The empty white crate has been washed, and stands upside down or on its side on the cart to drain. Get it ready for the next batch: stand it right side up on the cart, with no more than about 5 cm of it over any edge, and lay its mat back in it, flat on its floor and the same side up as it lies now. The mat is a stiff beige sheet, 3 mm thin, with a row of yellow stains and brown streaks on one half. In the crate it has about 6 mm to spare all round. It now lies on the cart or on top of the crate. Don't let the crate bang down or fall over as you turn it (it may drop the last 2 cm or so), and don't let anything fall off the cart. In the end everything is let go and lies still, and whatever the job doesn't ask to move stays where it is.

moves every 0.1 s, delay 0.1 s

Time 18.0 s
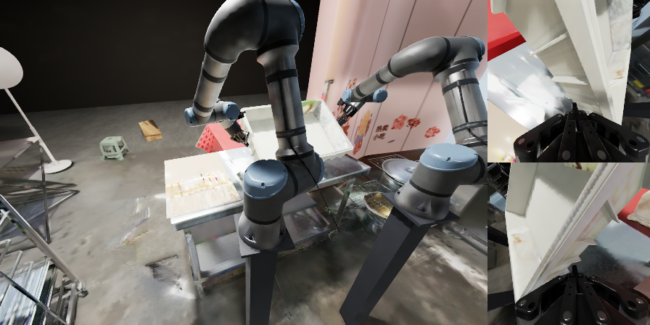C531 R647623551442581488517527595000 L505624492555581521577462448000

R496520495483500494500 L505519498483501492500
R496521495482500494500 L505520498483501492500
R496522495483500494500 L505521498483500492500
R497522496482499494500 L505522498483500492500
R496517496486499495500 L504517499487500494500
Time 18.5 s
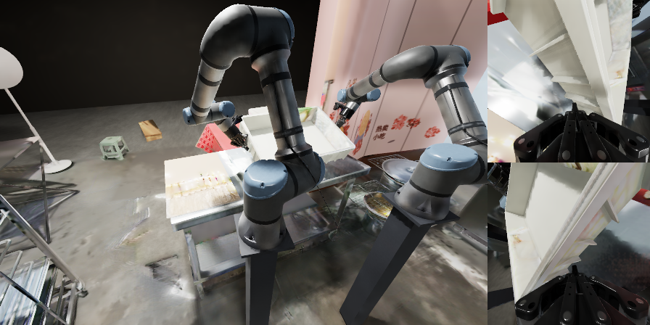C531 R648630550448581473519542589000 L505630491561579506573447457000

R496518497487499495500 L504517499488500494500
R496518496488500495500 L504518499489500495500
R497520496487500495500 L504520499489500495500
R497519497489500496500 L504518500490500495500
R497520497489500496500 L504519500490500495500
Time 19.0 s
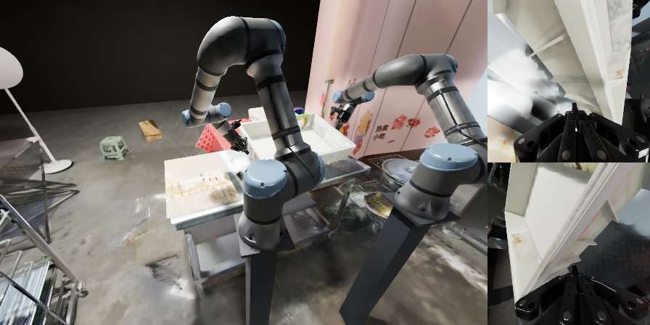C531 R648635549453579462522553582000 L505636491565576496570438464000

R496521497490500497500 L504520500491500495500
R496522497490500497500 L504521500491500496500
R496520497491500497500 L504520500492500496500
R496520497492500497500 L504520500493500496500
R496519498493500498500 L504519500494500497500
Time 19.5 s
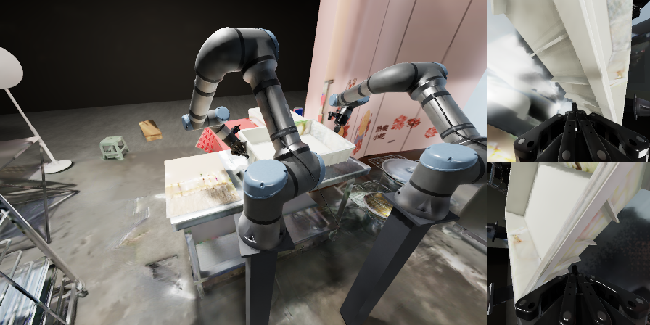C531 R648642549455577454524560577000 L505642490568573488567432471000

R496519498494500498500 L504519500494500497500
R496518498495500499500 L504518500495500497500
R496515498496500499500 L504515500496500498500
R496514498496499499500 L504513501497500498500
R496512498497499499500 L503512501
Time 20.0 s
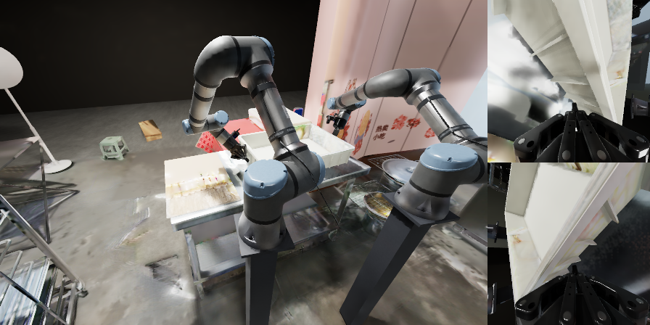C531 R648647548457575450526563573000 L506648490570570484566429475000

R496512498 L503511501
R496511498 L503510501498500499500
R496510499498500500500 L503510501
R496509499 L503509501
R496507499 L503507501
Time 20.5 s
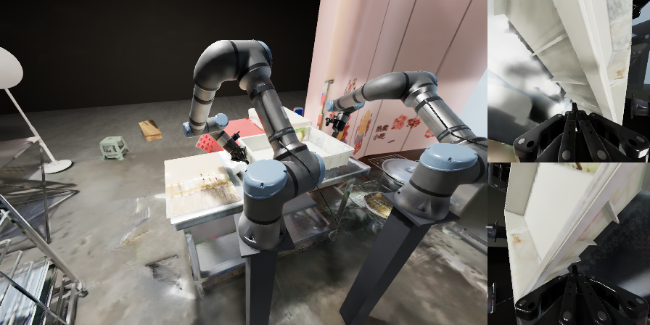C531 R649651548458575448526564572000 L506651490570569483565428476000

R496506499 L503506502
R496506499 L503506502
R496505499 L503505502
R496505499 L503505502
R496505499 L503505502
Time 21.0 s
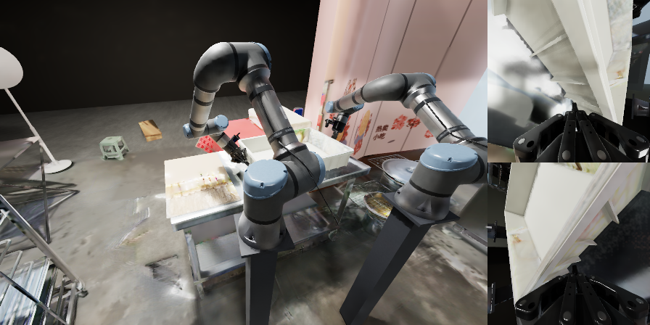C531 R649653548458574448526565572000 L506653490570569482565428477000

R496504499 L503504502
R496504499 L503504502
R496504499 L503504501
R496504499 L503503501
R496503499 L503503501
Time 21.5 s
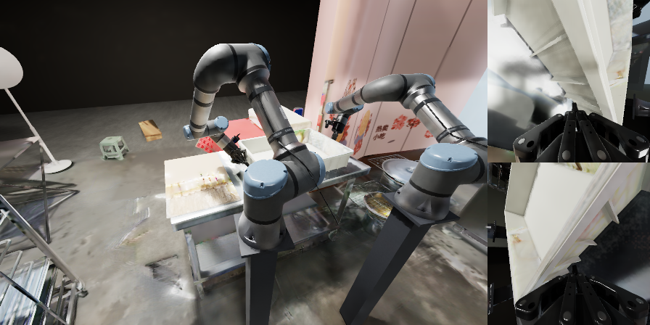C531 R649655548458574448526565572000 L506655490570569482565428477000

R496503499 L503503501
R496503499 L503503501
R496503499 L503504501
R496504499 L503504501
R496504499 L504504501
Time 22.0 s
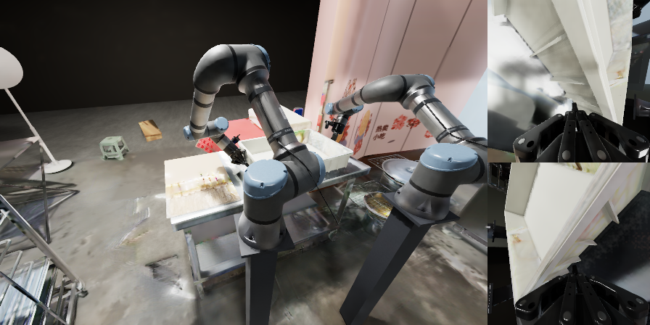C531 R649656548458574448526565572000 L506656490570569482565428477000

R496503499 L504503501
R496502499 L503502501
R496501499 L504501501
R496501499 L504500501
R496500499 L504500501
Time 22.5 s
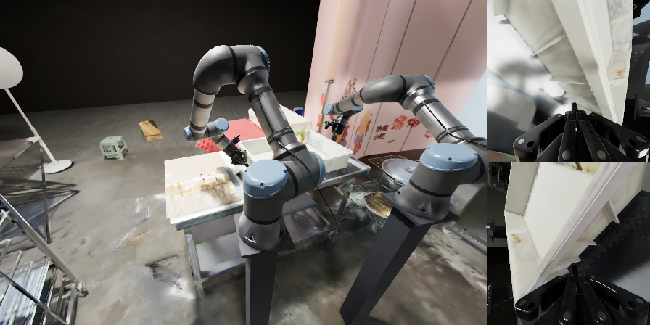C531 R649657548458574448526565572000 L506657490570569482565428477000

R496500499 L504500501
R496500499 L504500501
R496499499 L504500501
R496499499 L504500501
R496499499 L504499501
R496499499 L504499501
R496499499 L504499501
R496499499 L504499501
R497500499 L503500501
R497501499 L503501501
R499502500 L501502500
R500503501 L499503500
R504502502 L496502499
R507502503 L492502497
R510501504 L488501496
R513500504 L485500494
R514493504 L477496491
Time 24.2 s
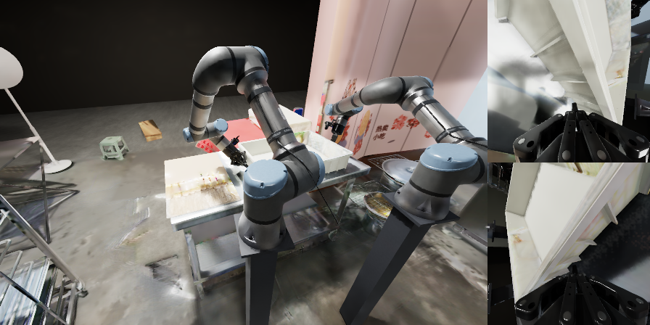C531 R649658549458574448526565571000 L505658489570569482565428477000

R514485504 L469491488
R514471505501500500500 L454483480500499499500
R513459505502499501500 L442476474
R513445509510497505500 L431474460500494497528
R512435512517495508500 L425474447500490496528
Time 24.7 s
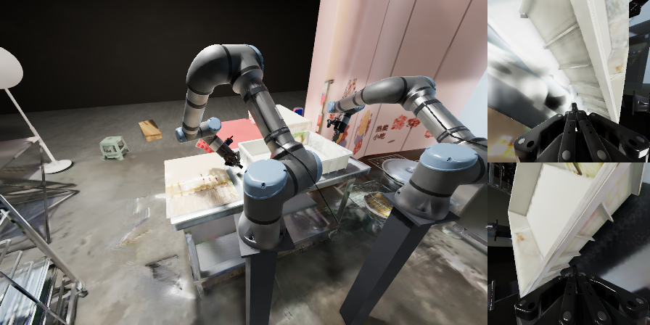C531 R653652550458574448525565572000 L494655485571568483565427477000

R512428515527492513500 L420477434499485494528
R511424517535490517500 L419480423499481493528
R511421519541488520500 L418482417499478492514
R511419520544487521500 L417483413499476491500
R511421519544487521500 L417484411499475491500
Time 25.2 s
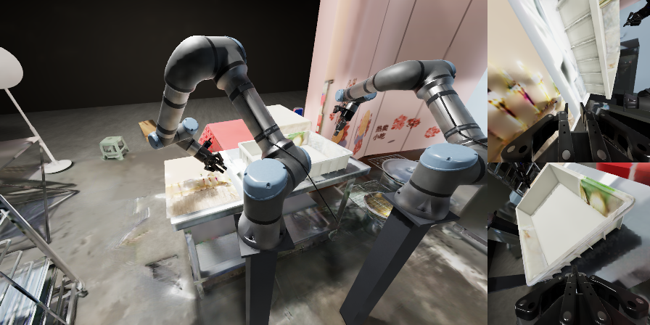C531 R656632555450580466511545589000 L470649465577563494563423488028

R510424518542487520500 L417484410499475490500
R509439514534490516540 L417484409499475490500
R507453510526492512540 L417484409499475490500
R505469506517495507540 L417486411499476490500
R504481503510497504540 L416487412499476490500
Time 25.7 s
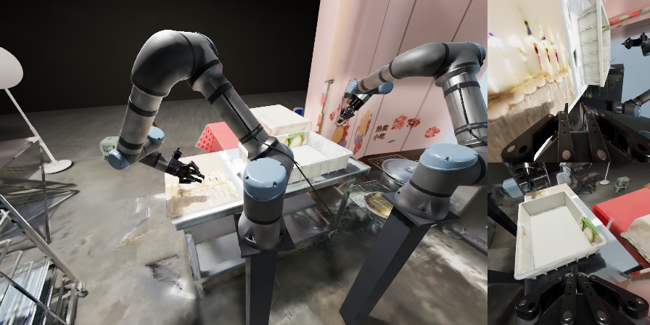C531 R658612560438578490494508600005 L445644439582555514555417505028

R503489501505499502531 L415497421500480487500
R502494500503500501515 L413505429502484485500
R502496500 L413517441504490483500
R501497500 L413526450506494481500
R501498500 L423535461507497480500
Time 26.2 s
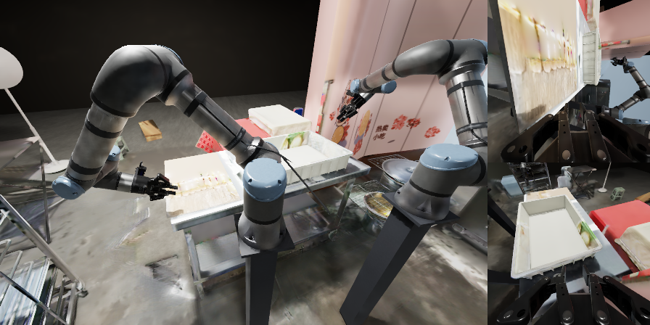C531 R659609561436577494492501600040 L419644417585544530541410514028

L433541469507499480500
L451541478507499482500
L466539485506500485500
L479530490504500489500
L488521494503500493500
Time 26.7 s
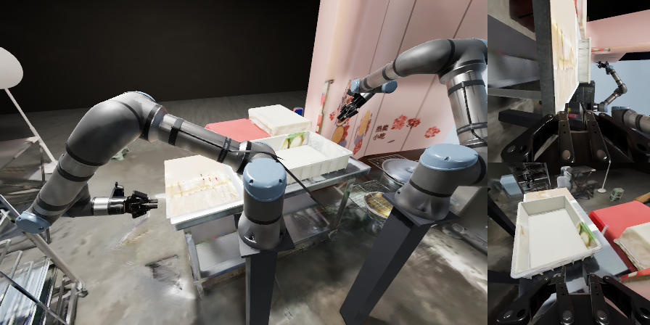C531 R659608561436577495493500600040 L401655408591524534523403508028

L494512496501500496500
L497506498
L499503498
L499501499
hold
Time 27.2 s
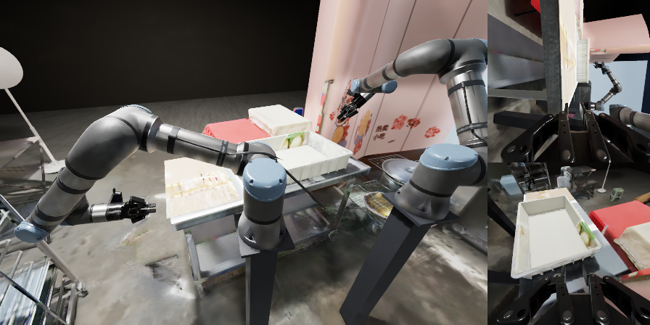C531 R659608561436577495493501600040 L398659407592520534519402507028

hold
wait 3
L502504500501500498500
L503508501502500495500
L508517503504500490500
L512525504506500485500
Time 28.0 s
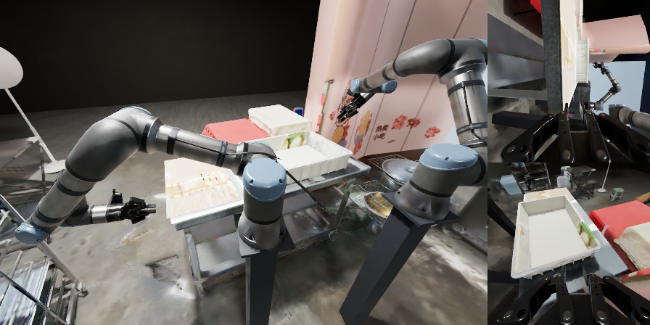C531 R659609561436577495493501600040 L399660407592518534517402506028

L518527507506500485500
L523526509506500485500
L526519510504500489492
L527513511503500493492
L523507509501500496492
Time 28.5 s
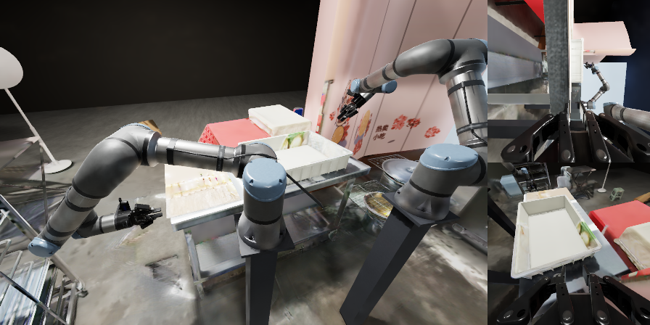C531 R659609561436577495493501600040 L404667409594503535503400501028

L520504508
L513502506500500499479
L508500504500500500480
L504499503500500500480
L502499502500500501480
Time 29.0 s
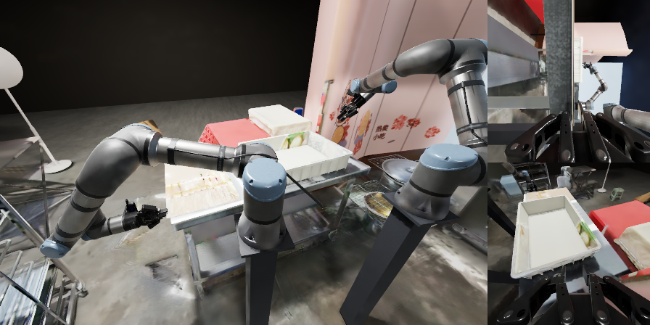C531 R659609561436577495493501600040 L409668411594499535499400500013

L500499502500500501493
L500498501
L499498501
hold
hold
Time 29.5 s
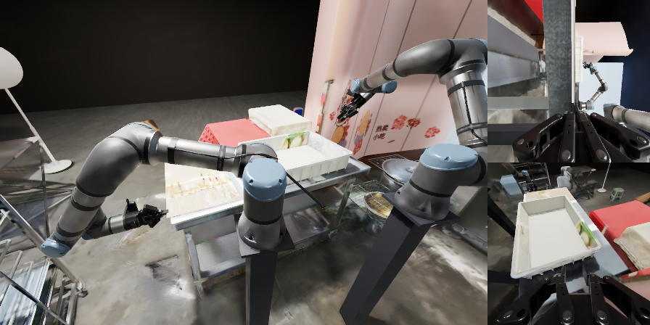C531 R659609561436577495493501600040 L410668411594500535500400500003

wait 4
L499501498
L498501496
L494501490500502499497
L491501484500503499497
L485501475500505499497
L481501468500507499497
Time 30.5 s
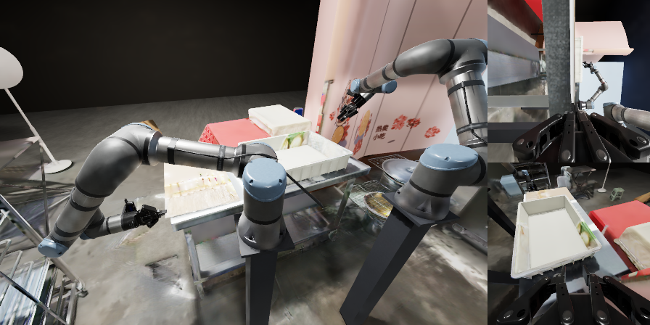C531 R659609561436577495493501600040 L408668409594500534500400500003

L476501461500508499497
L473502457500510500497
L471502454500510500497
L470502453500511500497
L472501456500510499497
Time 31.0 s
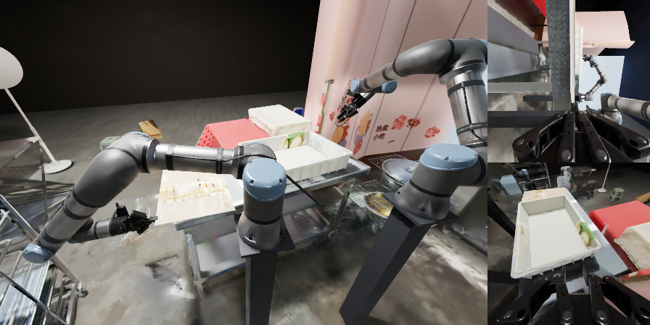C531 R659609561436577495493501600040 L400668398597500526500400500003

L474501459500509499497
L480501467500507499497
L484501473500506499497
L490502481500504500497
L494502488
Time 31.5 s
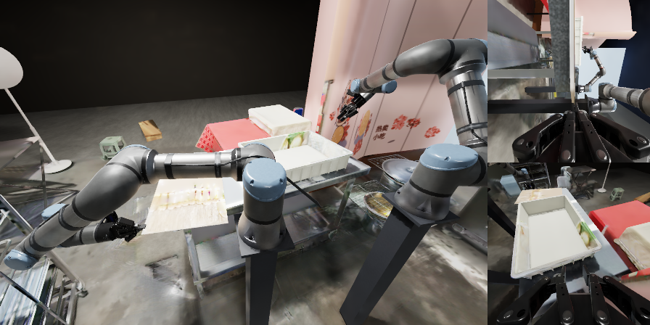C531 R659609561436577495493501600040 L393668387599500517500400500003

L497502493
L499502496
L500502497
L501502498
L501502499
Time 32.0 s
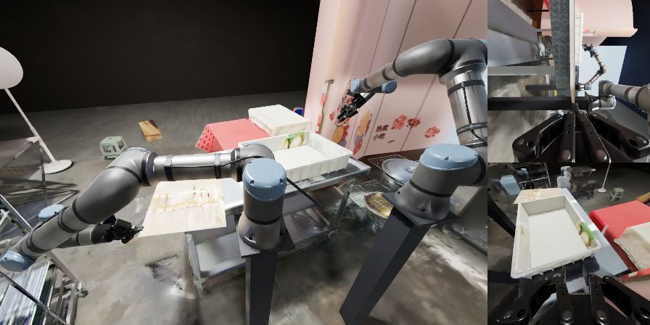C531 R659609561436577495493501600040 L392668385599501515501400500003

hold
hold
hold
hold
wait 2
L500499500500500500527
